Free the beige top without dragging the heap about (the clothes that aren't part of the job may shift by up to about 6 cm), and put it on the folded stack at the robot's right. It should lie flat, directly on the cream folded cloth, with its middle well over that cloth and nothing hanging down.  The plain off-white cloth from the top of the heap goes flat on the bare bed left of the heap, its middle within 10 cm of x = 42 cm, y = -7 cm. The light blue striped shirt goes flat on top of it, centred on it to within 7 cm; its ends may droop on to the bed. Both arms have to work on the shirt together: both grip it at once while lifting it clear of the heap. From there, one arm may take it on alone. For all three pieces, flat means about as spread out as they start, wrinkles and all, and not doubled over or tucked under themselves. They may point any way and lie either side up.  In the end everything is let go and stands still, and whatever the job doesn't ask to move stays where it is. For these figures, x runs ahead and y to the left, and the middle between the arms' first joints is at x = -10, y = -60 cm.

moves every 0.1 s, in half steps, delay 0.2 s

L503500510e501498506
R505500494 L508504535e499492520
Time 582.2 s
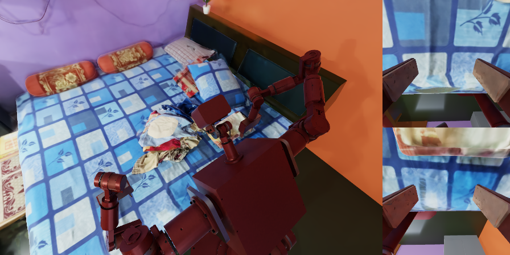C551 R589739430501600501580498560074e648632447 L413737321500600504580498560075e418720275

R504500495 L519508572501500498500e502486540
R502500497 L530508603e502478558
R502500494 L541508628503498500500e504468575
R501500496 L550508645505496504500e510460587
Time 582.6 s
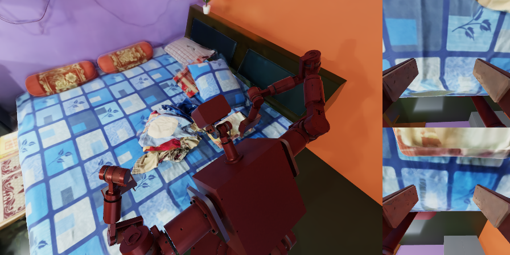C551 R589739430501600501580498561074e648632447 L416738332501600505580496560075e419718281

L554508656504496508500e516450595
L554508661506494512500e520438600
L549504662509490517500e527430598
L539500656513490523500e535424594
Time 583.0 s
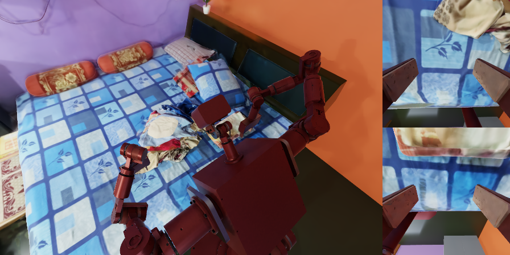C551 R589739430501600501580498561074e648632447 L428740363498600509578496563075e422709300

L523490651516488528500e541418589
L505478645519484531500e546416580
L490464638525484533500e551416571
L477448625527486534500e551422558
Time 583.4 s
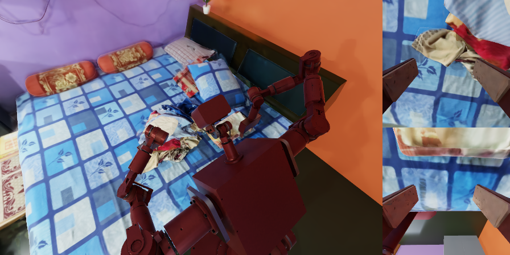C551 R589739430501600501580498561074e648632447 L436740397480596518572502570075e430693319

L467436612528488532500e551428548
L467428596529490528500e545438536
L467430576524492524500e537450527
L472442554519494518500e531462519
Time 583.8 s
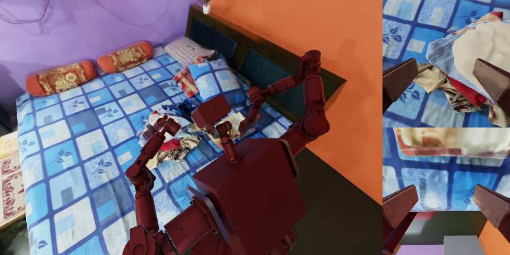C551 R589739430501600501580498561074e648632447 L433729423457584533564502577075e440678331

L481462531510496510500e518478509
L484486510503498505500e509490505
L490496503
L488498498
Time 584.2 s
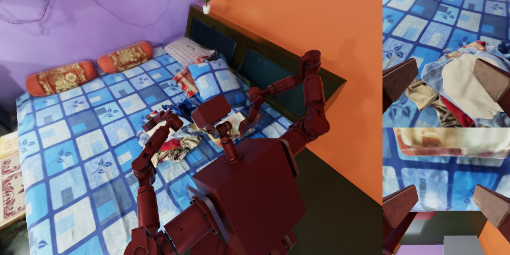C551 R589739430501600501580498561074e648632447 L430720433448575541561499579075e446671335

L490498497
L488498498
L488498498
L494500498
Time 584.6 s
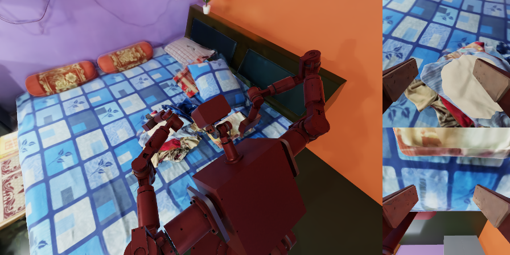C551 R589739430501600501580498561074e648632447 L430719433448575541561499579075e446671335

hold
hold
hold
L496522505e512506502
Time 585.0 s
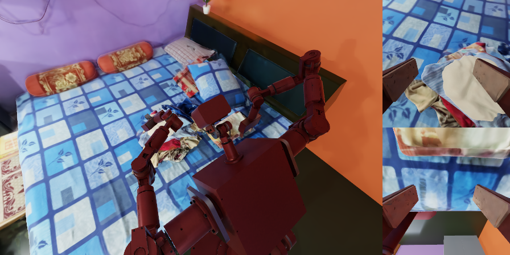C551 R589739430501600501580498561074e648632447 L429719433447574541561499580075e446672335

L490566512498500499500e529520502
L483592515e542530502
L486570512e534526502
L496530502e514510501
L502506501
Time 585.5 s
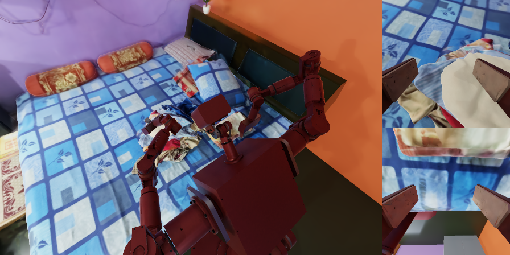C551 R589739430501600501580498561074e648632447 L426732435447575540560499580075e451675335

hold
hold
hold
hold
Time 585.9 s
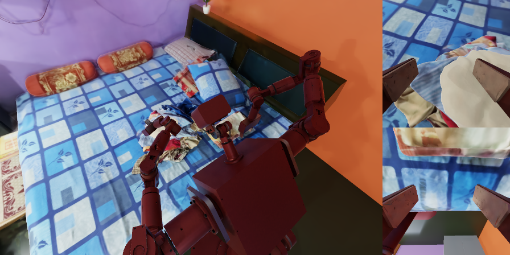C551 R589739430501600501580498561074e648632447 L426735435447575540560499580075e453676335

L500502500502500501485
L500504500502500501485
L498506499502498501495
L500506500
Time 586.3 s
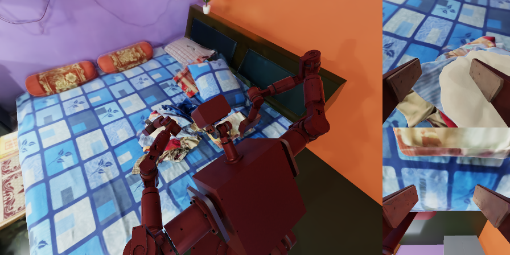C551 R589739430501600501580498561074e648632447 L426735436447575541561499580063e453677335

L500506500
L501504498e494490501
L501506498e493488502
L497504500
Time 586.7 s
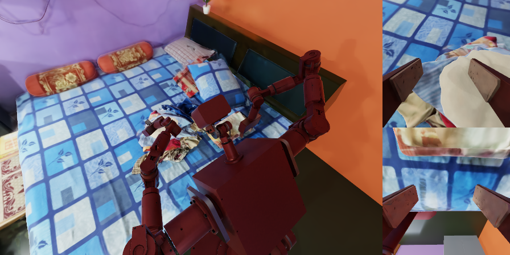C551 R589739430501600501580498561074e648632447 L426736435447574541560499580061e453677335

L500504500
L500504500
L500506500
L500506500
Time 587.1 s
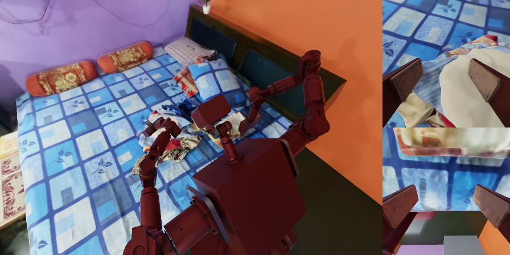C551 R589739430501600501580498561074e648632447 L426737435446574541560499580061e452676335

L502506501
L502506501e500490503
L500506500e498488503
L497502500
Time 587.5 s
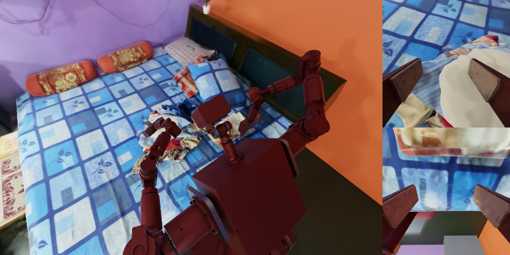C551 R589739430501600501580498561074e648632447 L426738435447574541560499580061e453676335

L500504500
L501506498
L501506498
L500506500
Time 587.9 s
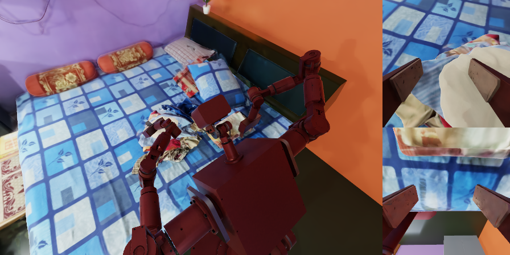C551 R589739430501600501580498561074e648632447 L426739435446574541560499580061e453675336

L500500500
L500500500
hold
hold
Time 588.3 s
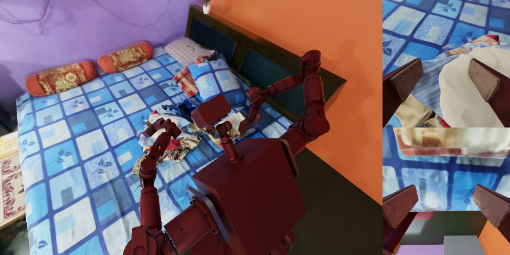C551 R589739430501600501580498561074e648632447 L426739436446574541560499580061e453675336

L500504500500500500481
L500508500500500500481
L501510498500500500473
L500508500500500500477
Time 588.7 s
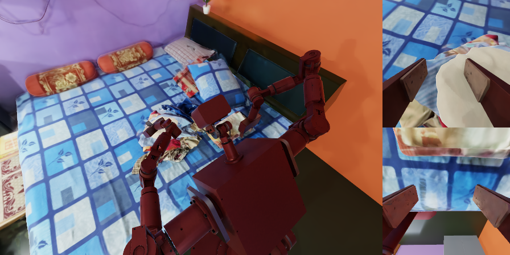C551 R589739430501600501580498561074e648632447 L426739436447574542560499580047e453676336

L498508499500500500470
L500506500500500500474
L500504500500500500491
L501504498500500500491e499492502
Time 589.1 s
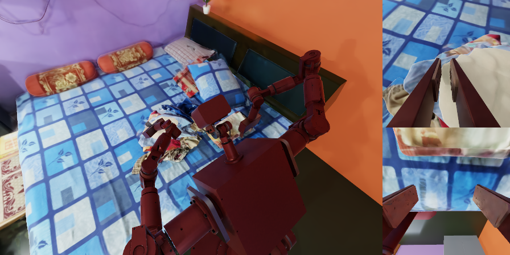C551 R589739430501600501580498561074e648632447 L425740436446573541560499580010e454676336

L500502500500500500491e498490503
hold
L500486500
L501472498
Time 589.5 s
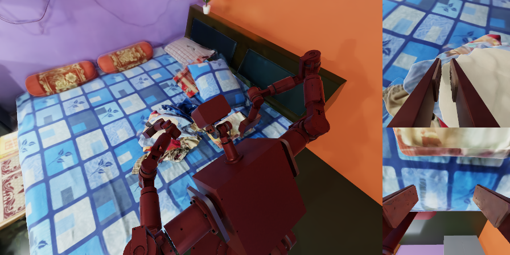C551 R589739430501600501580498561074e648632447 L425740436446573541559499580010e453675336

L500450500
L499434502
L499412502
L499398502
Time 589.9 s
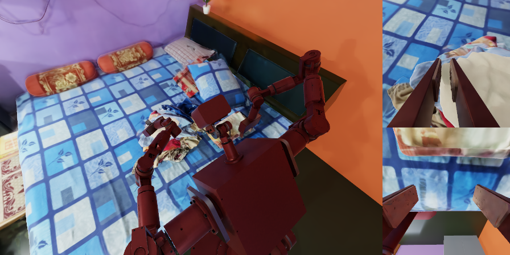C551 R589739430501600501580498561074e648632447 L426734435446574541560499580010e450671336

L496436502
L497482500
hold
hold
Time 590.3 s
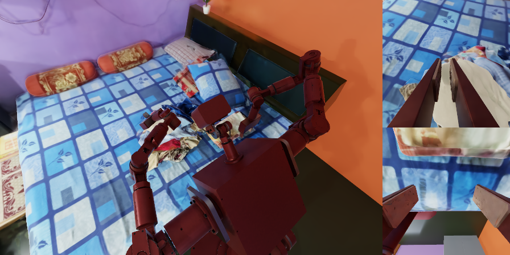C551 R589739430501600501580498561074e648632447 L426719435446574541560499580010e446662337

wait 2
L502488501
L503476500
L505452497
L507432495
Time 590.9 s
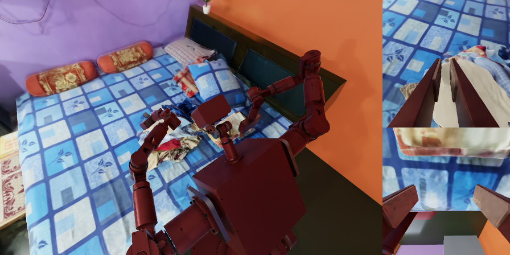C551 R589739430501600501580498561074e648632447 L426718435446574541560499580010e446661336

L506414487
L506406477
L499408463
L495410452
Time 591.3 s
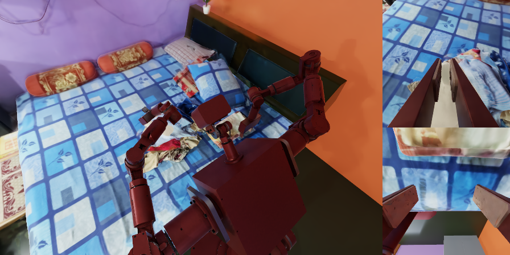C551 R589739430501600501580498561074e648632447 L428703433446574541560499580010e442652335

L489414443e447436468
L489416437e448438463
L488426444
L491438454
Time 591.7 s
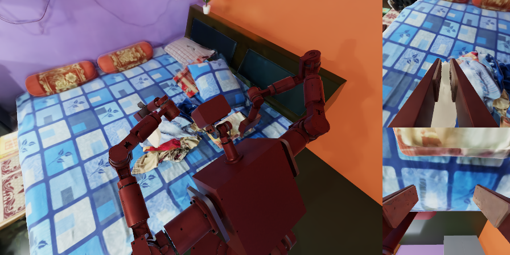C551 R589739430501600501580498561074e648632447 L427684422446574541560500580010e433640330

L493454467
L496470479
L499486489
L498496496
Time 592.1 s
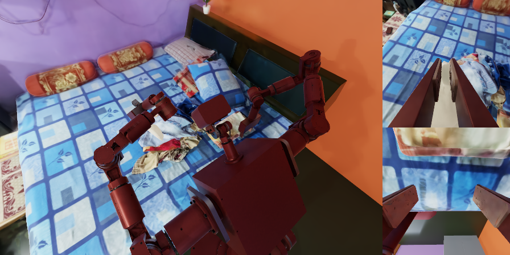C551 R589739430501600501580498561074e648632447 L425673413446574541560499580010e426633325

hold
hold
hold
hold
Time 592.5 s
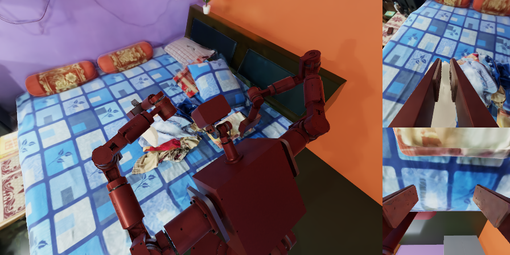C551 R589739430501600501580498561074e648632447 L425672412446574541560500580010e425632324

hold
hold
L492504504e494504498
L467518509504498495492e479518491
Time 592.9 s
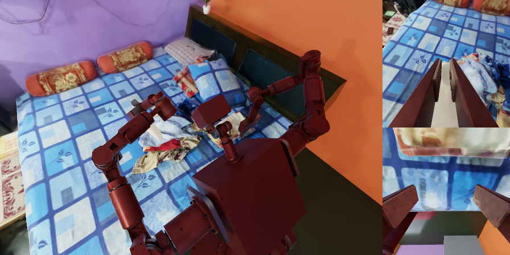C551 R589739430501600501580498561074e648632447 L425672412446574541560499580010e425633324

L432538515509498492492e453538478
L396558514515496491492e433558465
L369578508517494491492e420574449
L344600493516494492492e414590431
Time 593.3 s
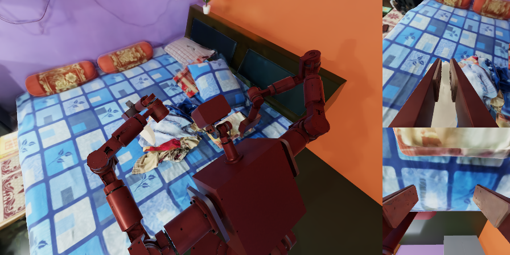C551 R589739430501600501580498561074e648632447 L415677415448573544559493580010e419638321

L326618471515494497492e413600413
L316634442514494501492e420606392
L322646412510496503492e431602375
L327654380505498507492e444598358
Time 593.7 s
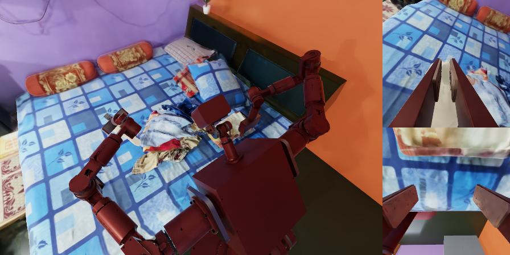C551 R589739430501600501580498561074e648632447 L381698412449569552555480581010e402657305

L347654355500502510492e460586348
L373648335494506513492e474568344
L402636325490508512492e489548348
L426626318486512512492e501532352
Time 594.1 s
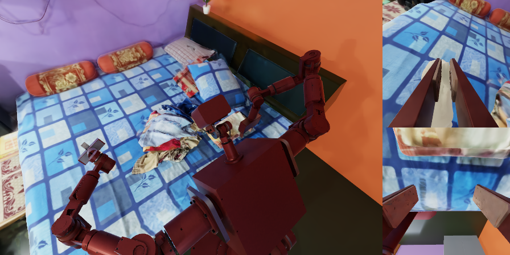C551 R589739430501600501580498561074e648632447 L347729386445564555557480580010e391676275

L454606327484514510492e508514368
L471586341484514508492e513502385
L486566366486512504492e514494409
L495546401489510501492e512490433
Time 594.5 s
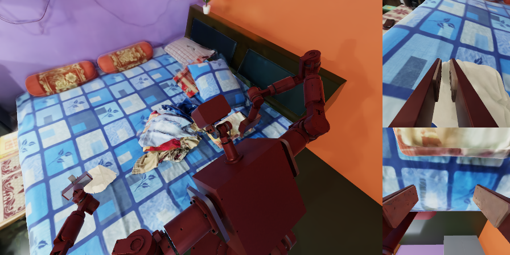C551 R589739430501600501580498561074e648632447 L333753350445564554566493575010e390682246

L499524443492506501492e507494462
L502508478e503498487
L501502496
hold
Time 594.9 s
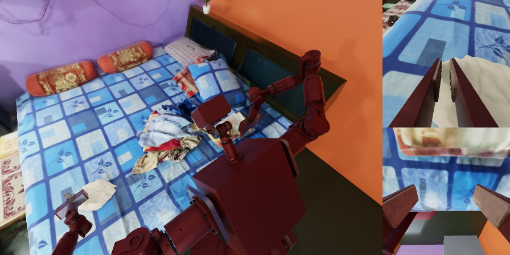C551 R589739430501600501580498561074e648632447 L332761333447567552570499572010e392681234

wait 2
L500500500500500500506
hold
L500500500500502500514
L500498500500500500506
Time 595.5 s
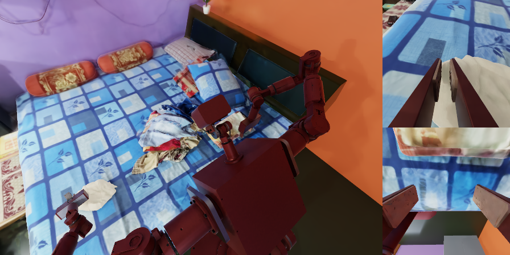C551 R589739430501600501580498561074e648632447 L332761333447567552570499571010e392681233

L500490500500500500511
L500484500500500500512
L502464501500500500515
L505448504500500500511
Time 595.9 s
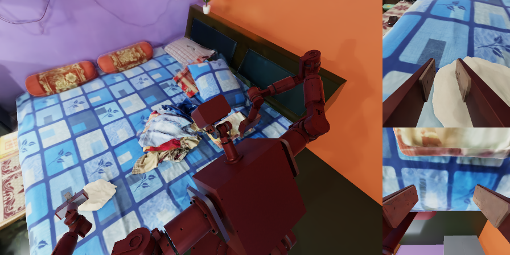C551 R589739430501600501580498561074e648632447 L332760333447567552570499571028e392679233

L511428509502500501510
L517414514502500501507
L523408519500500500506
L530404524
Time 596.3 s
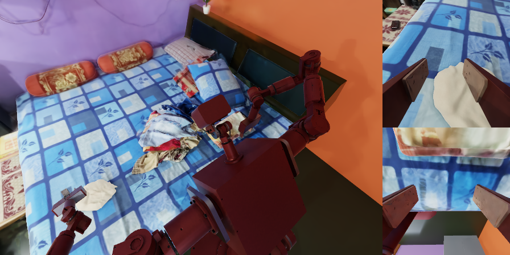C551 R589739430501600501580498561074e648632447 L334748334447567553570500571047e391674231

L529416521
L523426519
L517448514
L511466509
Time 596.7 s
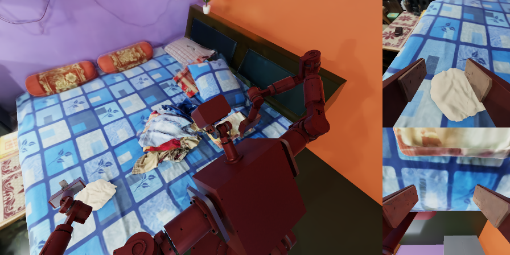C551 R589739430501600501580498561074e648632447 L340730338447567552570500571051e390669230

L505484504
L502496501
hold
hold
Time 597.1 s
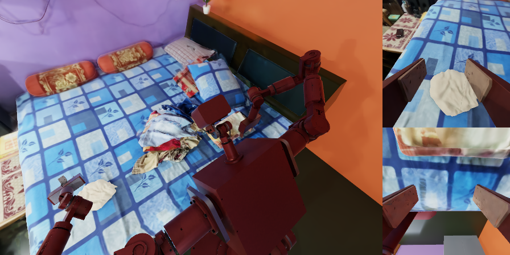C551 R589739430501600501580498561074e648632448 L342724339447567552570500571051e390667230

R487500507500500503500e495502503
R445504530504502511500e477512510
R392508555508504519500e454526519
R344510573509506527500e430540526
R310510578508508535500e416554525
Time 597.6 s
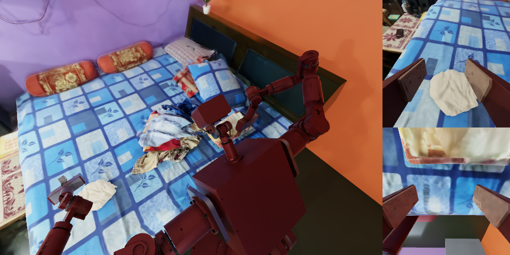C551 R580740435496600503580502560074e644634449 L342724339447567552570500571051e390667230

R288508576506510538500e406570522
R283508570502514540500e403582515
R293510560499516540500e405588506
R317514553497518536500e413590497
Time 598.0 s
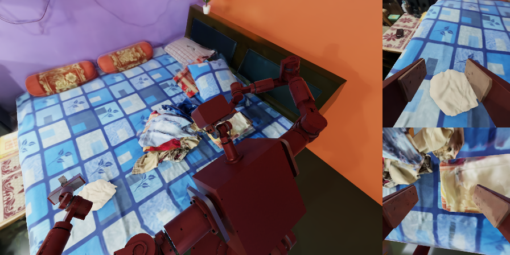C551 R539741452470595510582520554074e627646453 L342724339447567552570500571051e390667230

R347518544493520531500e423586487
R383522532493520525500e438574484
R423522523493516518500e458556485
R456516513495510509500e475534490
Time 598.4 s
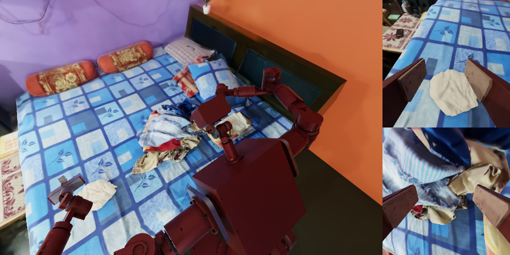C551 R503744463449585513581542541074e610663453 L342724339447567552570500571051e390667230

R486506504e491512495
R496502499
hold
hold
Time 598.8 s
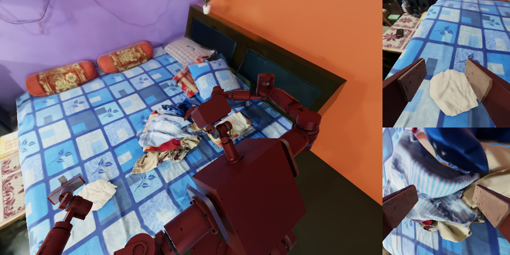C551 R494746466445582515580548535074e605670451 L342724339447567552570500571051e390667231

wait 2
L502500507e498502506
L507506526500502497500e494504523
L516514554498506496500e487508548
L529520579495508496500e485512573
L544524599492510494500e486514594
